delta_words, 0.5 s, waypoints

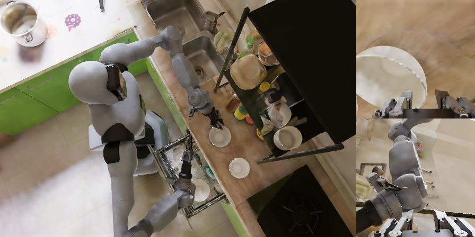R 60 1206 193, 13 -29 95, -26 -93 -25, 30. L 252 1408 297, 53 79 -31, 20 23 95, 35. Camera 1873, 0 97 24, 100 0 0

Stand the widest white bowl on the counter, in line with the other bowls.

R right 3 down 66 near 20 tipaway 4 cw 15 tipleft 14 close 1 L left 31 up 44 away 27 tipnear 2 cw 1 tipright 1 open 6
